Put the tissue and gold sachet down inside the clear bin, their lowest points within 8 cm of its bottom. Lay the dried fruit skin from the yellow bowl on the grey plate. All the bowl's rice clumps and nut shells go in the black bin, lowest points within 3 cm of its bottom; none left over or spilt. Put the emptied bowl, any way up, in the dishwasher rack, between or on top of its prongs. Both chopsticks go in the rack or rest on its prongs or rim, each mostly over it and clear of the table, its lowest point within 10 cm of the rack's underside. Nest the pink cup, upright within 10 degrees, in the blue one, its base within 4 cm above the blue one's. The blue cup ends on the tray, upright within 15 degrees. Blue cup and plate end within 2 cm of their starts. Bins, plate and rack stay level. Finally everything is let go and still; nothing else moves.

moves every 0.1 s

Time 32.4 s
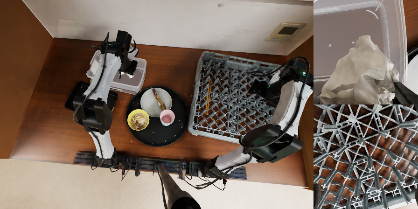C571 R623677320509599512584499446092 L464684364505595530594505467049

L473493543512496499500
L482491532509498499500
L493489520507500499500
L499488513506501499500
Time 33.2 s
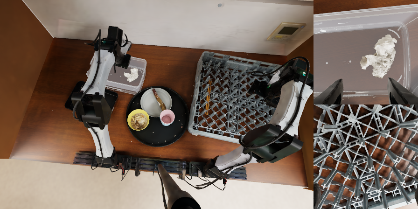C571 R623677320509599512584499446092 L457684373505593537595507471046

L502491506503500499500
L501494504
L501498501
hold
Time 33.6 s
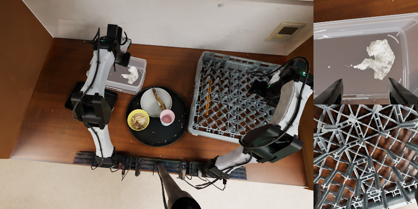C571 R623677320509599512584499446092 L458681374505592539595507470046

hold
hold
hold
hold
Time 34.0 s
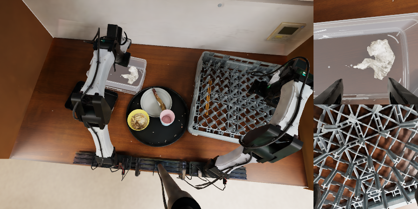C571 R623677320509599512584499446092 L458681374505592539595507470046

L504510500501501497514
L507520500503501494506
L514539496503502487515
L518546492505503482511
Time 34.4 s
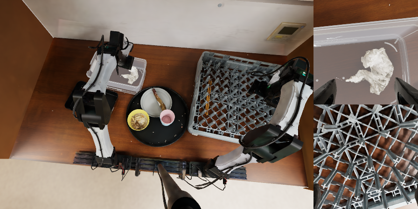C571 R623677320509599512584499446092 L461693377513589544595502469062

L516540491505502483513
L514534489503502486506
L511526492502501491500
L507525493501501494500
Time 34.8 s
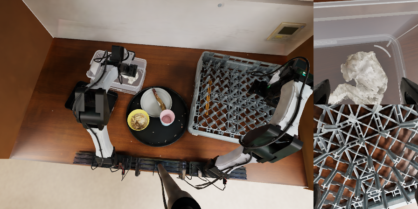C571 R623677320509599512584499446092 L465707377525584548594492467071

L504529494499500497500
L502537493497500498500
L501539493496499499500
L501536492496499499500
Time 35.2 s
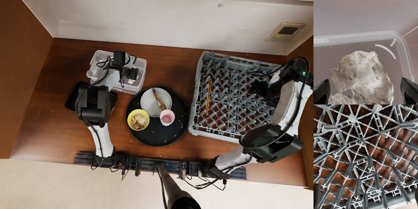C571 R623677320509599512584499446092 L466716377526583549594490466071

L501523492497499499500
L501512492
L500507493
L501505494
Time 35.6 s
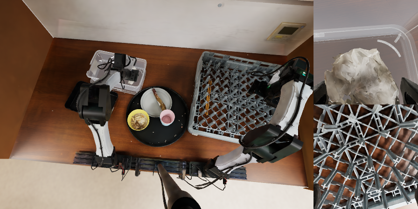C571 R623677320509599512584499446092 L466719377526583549594490467071

L501505494
L501506494
L501504495
L501502497
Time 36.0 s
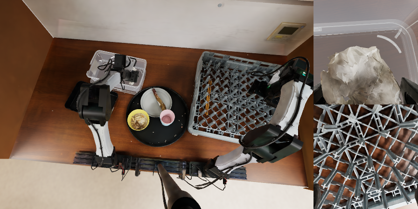C571 R623677320509599512584499446092 L466721376526584548594489467071

hold
hold
hold
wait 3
L500499500500500500495
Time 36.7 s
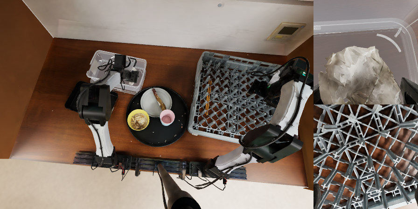C571 R623677320509599512584499446092 L466721375527584547594489468070

L499500500500500500495
L499499500500500500494
L500499500500500500494
L500499500500500500494
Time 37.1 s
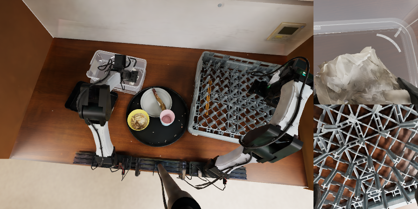C571 R623677320509599512584499446092 L466721375527584547594489468062

L500499500500500500494
L500499500500500500494
L500499500500500500494
L500500500500500500494
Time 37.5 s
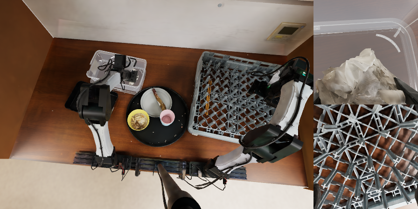C571 R623677320509599512584499446092 L466721375527584547594488467055

L500500500500500501494
L499500500500500501494
L498500500500500501494
L498500500500500501494
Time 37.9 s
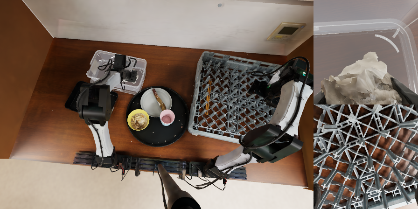C571 R623677320509599512584499446092 L466721375527584547594488467049

L499500500500500501494
L499500500500500501495
L498500500500500501495
L496491500500500501507
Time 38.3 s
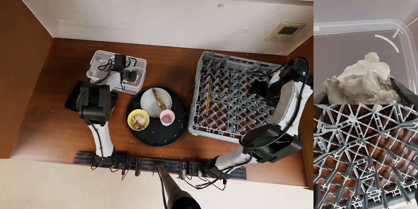C571 R623677320509599512584499446092 L466720375527584547594488467049

L494481500
L493474502
L492468506503500500500
L494469511506500500500
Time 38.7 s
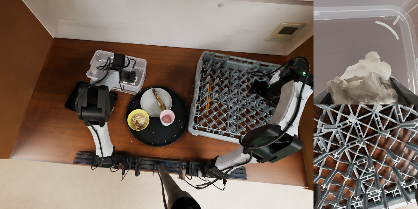C571 R623677320509599512584499446092 L465720372526587541594487468048

L496470513508500500500
L498473513508500500500
L498476512507501500500
L498477512507501500500
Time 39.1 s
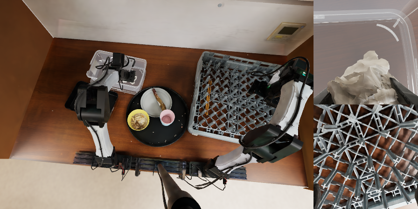C571 R623677320509599512584499446092 L464718372526587542594487468048

L498477512507501500500
L498479510506500499500
L499486507504500499500
L500494504
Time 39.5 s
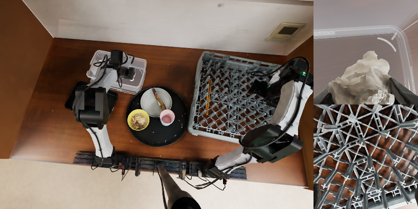C571 R623677320509599512584499446092 L463712375526584547594489468048

L501501501
L502502500
L502502500
L501502500
L501502500
L501502500
L501502500
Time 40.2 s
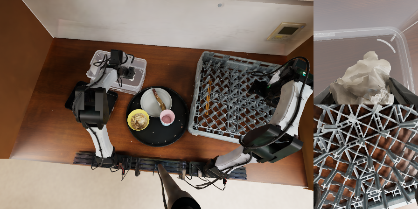C571 R623677320509599512584499446092 L463712375527584547594489467047

L501502500
L500502500
L500502500
L500502500
L500502500
L500502500
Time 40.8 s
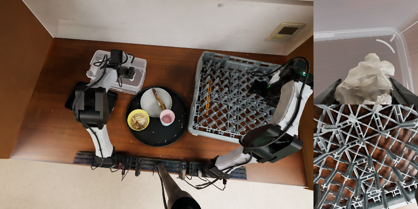C571 R623677320509599512584499446092 L464712375527584547594488467047

L500503499500500500507
L500503499
L500504498
L500504497
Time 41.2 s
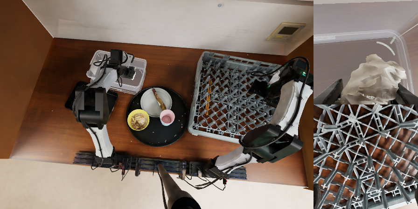C571 R623677320509599512584499446092 L464711376527583548594489467046

L500504497498500500507
L500504497
L500504497
L500504498
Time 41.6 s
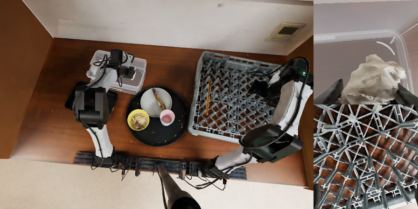C571 R623677320509599512584499446092 L464711376527583548594489467045

L500503498
L500503498
L500502499
L500502500
hold
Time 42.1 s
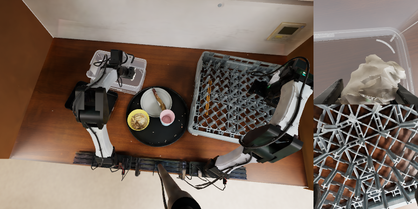C571 R623677320509599512584499446092 L464712375527584547594488467045

hold
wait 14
L499508499
L498517498
L497524496
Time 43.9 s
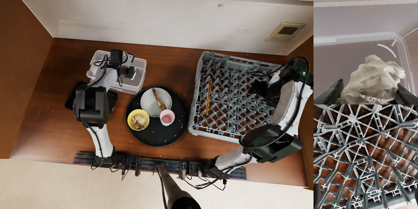C571 R623677320509599512584499446092 L464712377527582550594489467045

L496532490
L497528488496500501500
L498520489497500501500
L497517489496500501531
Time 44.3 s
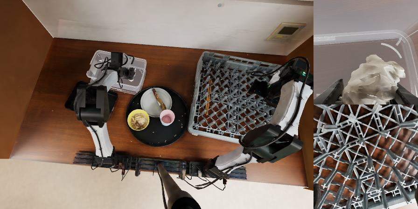C571 R623677320509599512584499446092 L463716377528582550594489467052

L497517489496500502531
L497515489496500501516
L498513490497500501500
L498510493
